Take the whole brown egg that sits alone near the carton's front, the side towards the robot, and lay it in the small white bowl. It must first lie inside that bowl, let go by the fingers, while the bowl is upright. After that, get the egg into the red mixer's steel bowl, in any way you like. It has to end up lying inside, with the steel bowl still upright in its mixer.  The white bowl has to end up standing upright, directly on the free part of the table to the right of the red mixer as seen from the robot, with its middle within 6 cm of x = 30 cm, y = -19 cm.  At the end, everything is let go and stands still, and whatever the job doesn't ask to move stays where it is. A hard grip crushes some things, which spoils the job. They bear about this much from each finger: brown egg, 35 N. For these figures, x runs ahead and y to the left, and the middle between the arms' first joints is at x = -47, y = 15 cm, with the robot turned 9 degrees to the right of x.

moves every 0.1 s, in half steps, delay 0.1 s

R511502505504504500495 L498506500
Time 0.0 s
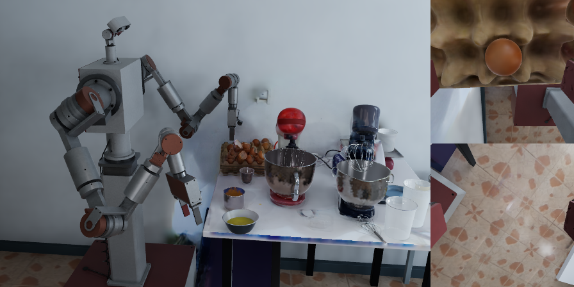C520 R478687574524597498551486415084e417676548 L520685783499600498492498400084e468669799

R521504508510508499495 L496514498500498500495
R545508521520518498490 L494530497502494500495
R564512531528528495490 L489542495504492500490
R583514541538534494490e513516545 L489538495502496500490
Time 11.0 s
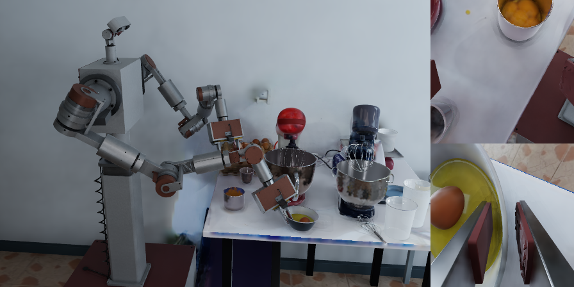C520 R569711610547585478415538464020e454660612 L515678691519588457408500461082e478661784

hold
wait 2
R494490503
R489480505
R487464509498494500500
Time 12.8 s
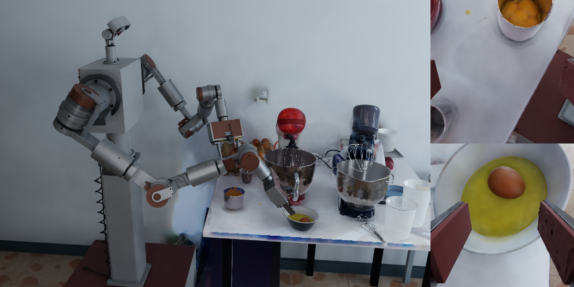C520 R571699614559580508506506400048e451665590 L515678691519588457408500461082e478661784

R510494499486458500500
R508494499490472499500
R506496497494482501500
R502498500498492500500
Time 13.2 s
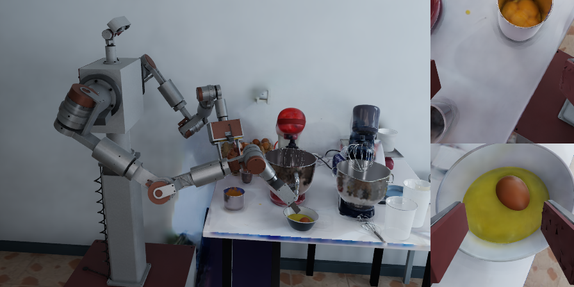C520 R573698614556581517534496406052e454662585 L515678691519588457408500461082e478661784

Re499502508
hold
hold
hold
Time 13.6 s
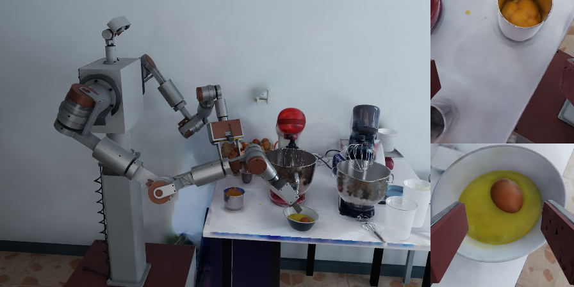C520 R574697612557581517535495406052e455661585 L515678691519588457408500461082e478661784

hold
R508510501498496500500
R514520502498492500500
R529538507498484500500
R541552510496478498500
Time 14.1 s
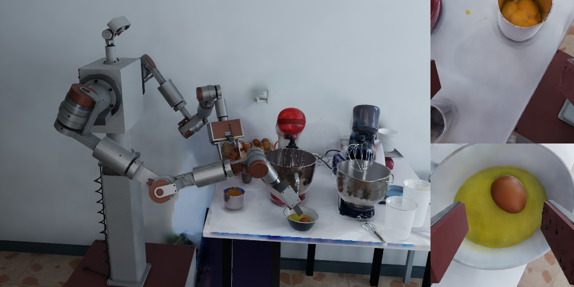C520 R576701613555581519540494408052e456660585 L515678691519588457408500461082e478661784

R535544508498486498500
R523536506500494500500
R517526508
R515526508
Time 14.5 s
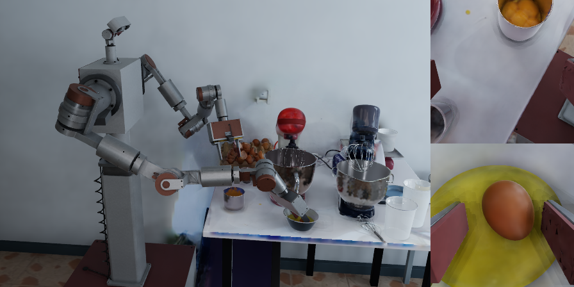C520 R582710614554581523548493413052e460655588 L515678691519588457408500461082e478661784

R511524505
R509518505
R504510504500500500495
R502502502500500500495
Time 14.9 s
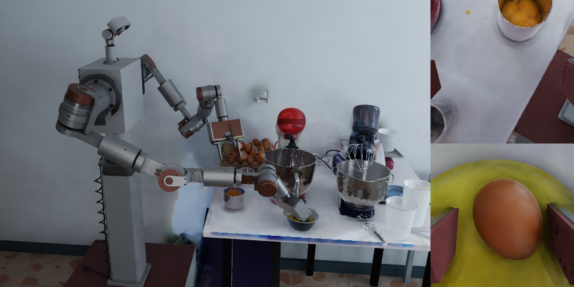C520 R584715615554581523548493413051e462652590 L515678691519588457408500461082e478661784

R502500500500500500490
R500500500500500500490e499500512
R500500500500500500491e499502510
R500502502500500500495
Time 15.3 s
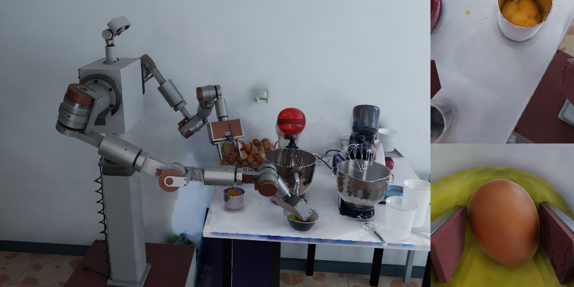C520 R585714615554581523548492413044e463652591 L515678691519588457408500461082e478661784

R500502500500500500495
R500498500500500500495
R500500500500500500505
R496490498
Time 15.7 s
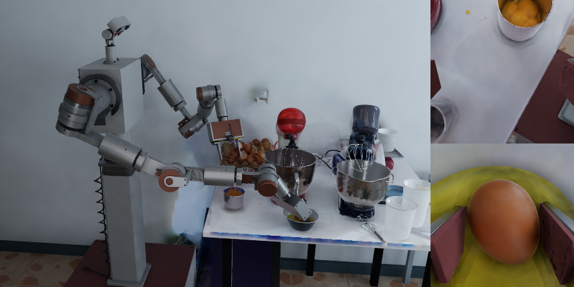C520 R585714615554581523548492413044e462652591 L515678691519588457408500461082e478661784

R492476497
R483450494
R475428491
R466408498498498498500
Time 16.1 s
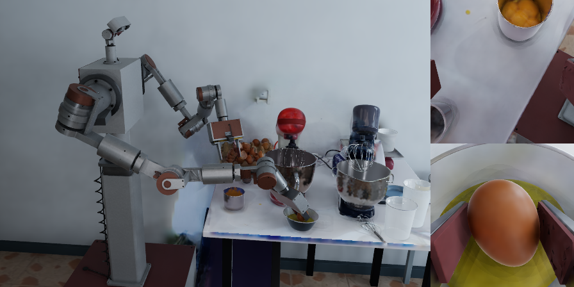C520 R582706616554581524549493413044e461654590 L515678691519588457408500461082e478661784

R457396509496498496500
R452392521494498497500
R450394525494498497500e498504516
R453392527493496495500e502498522
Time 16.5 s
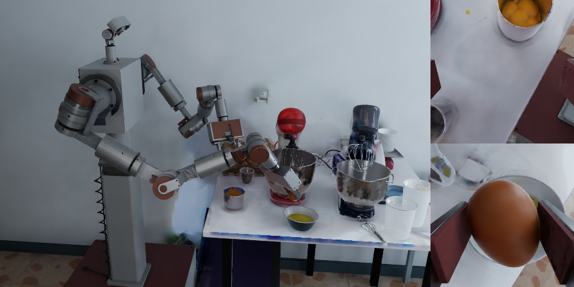C520 R573684618555581521550489414044e459657588 L515678691519588457408500461082e478661784

R453392529493496495500
R453406547491492495500
R455414567489486495500
R462444579487482495500
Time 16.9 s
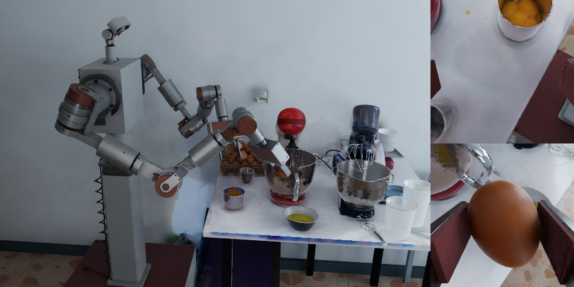C520 R562664627556580520554482418044e460656592 L515678691519588457408500461082e478661784

R472468579487480495500e505492550
R482484554492484497500e501498542
R490488535496490498500
R496494515
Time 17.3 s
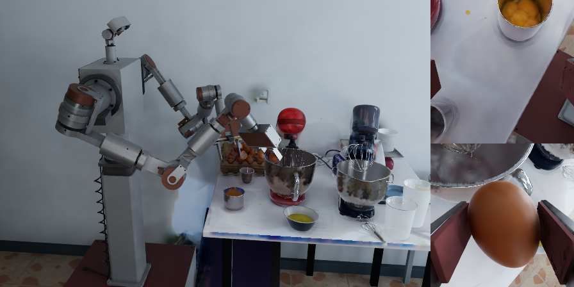C520 R557657641556580521563475427044e461653600 L515678691519588457408500461082e478661784

hold
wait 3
R507502509
R513502523
R524502552
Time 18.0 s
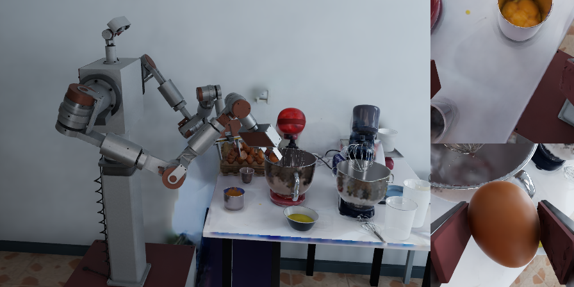C520 R557657643556580521564474427044e462652602 L515678691519588457408500461082e478661784

R534504577502502500500
R537522580500500500500
R536542575498498502500
R527560547497498506500
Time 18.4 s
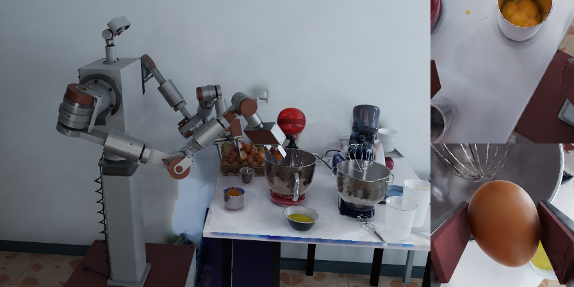C520 R564661658555581521564475427044e463648610 L515678691519588457408500461082e478661784

R519568524495498509500
R511558511495498507500
R507540507
R505530508498498504500
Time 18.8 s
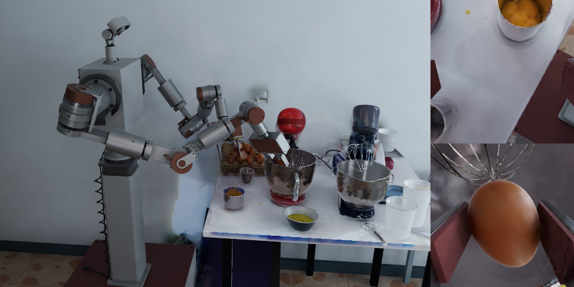C520 R568673663551584519566476429044e464646615 L515678691519588457408500461082e478661784

R505526506
R504512504498500502514
R502504502498500500509
hold
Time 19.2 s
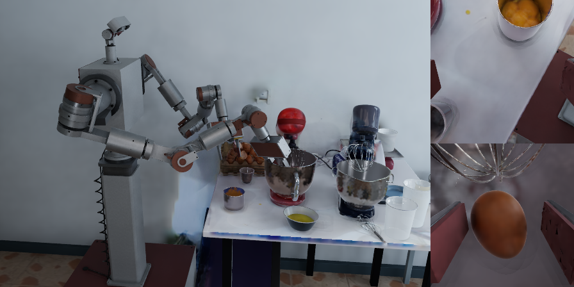C520 R569678664549585518567476429053e464645616 L515678691519588457408500461082e478661784

hold
hold
hold
hold
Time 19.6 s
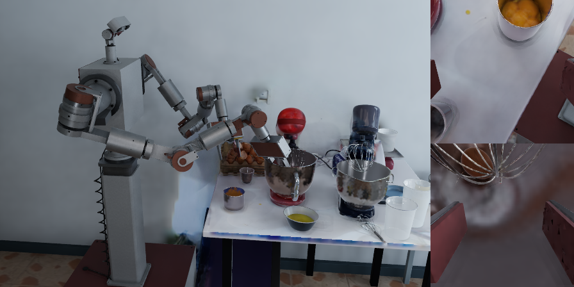C520 R569678664550585518567476430054e464645616 L515678691519588457408500461082e478661784

R498488496502500498500
R495476494
R489448491503502494500
R484428486507504491500
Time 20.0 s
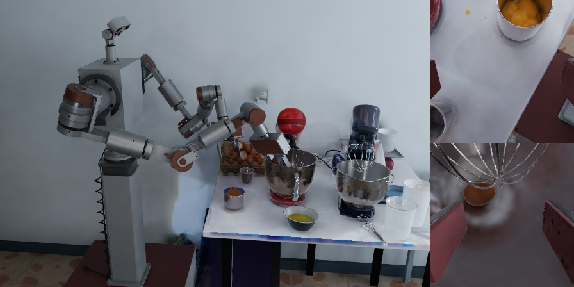C520 R568673664552584519567475430054e464646615 L515678691519588457408500461082e478661784

R464422468507502491511
R444424452505502493511
R438448448502502498519
R438468450500500500515
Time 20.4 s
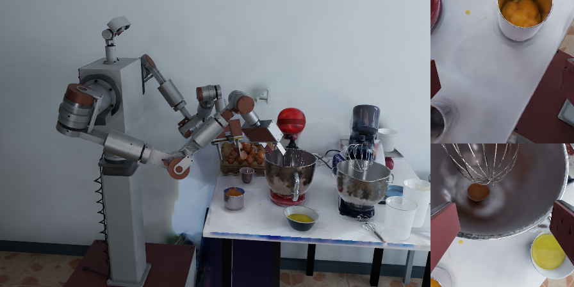C520 R559657657557580521564474428069e463649610 L515678691519588457408500461082e478661784

R458484464500500500510
R475490477500500500505
R487496489
R496500496
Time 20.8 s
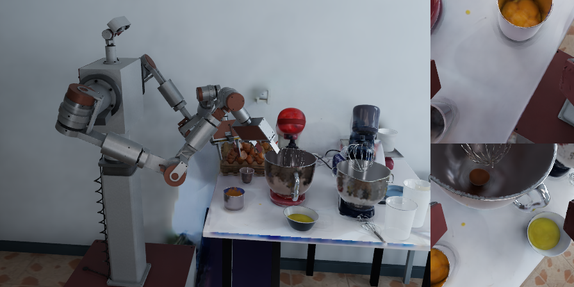C520 R551653650557580521564474428084e461653606 L515678691519588457408500461082e478661784

hold
hold
hold
hold
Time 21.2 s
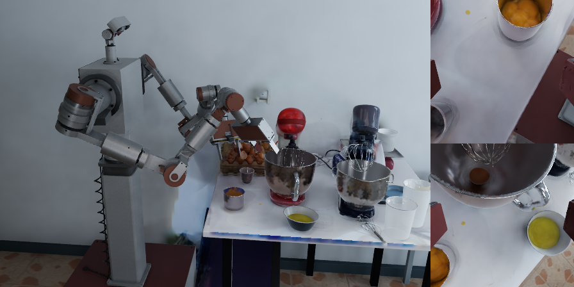C520 R551653650556580521564474428084e461653606 L515678691519588457408500461082e478661784

hold
hold
hold
hold
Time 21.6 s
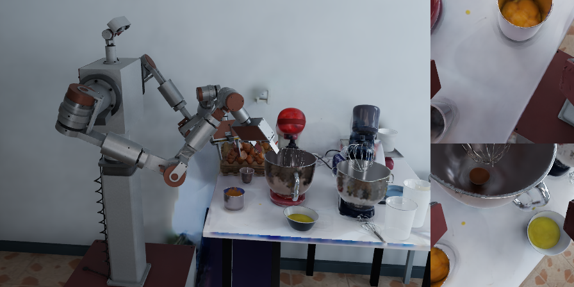C520 R551653650556580521564474428084e461653606 L515678691519588457408500461082e478661784

hold
hold
hold
hold
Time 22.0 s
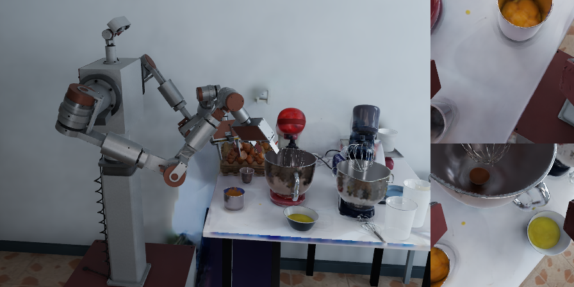C520 R551653650556580521564474428084e461653606 L515678691519588457408500461082e478661784

done
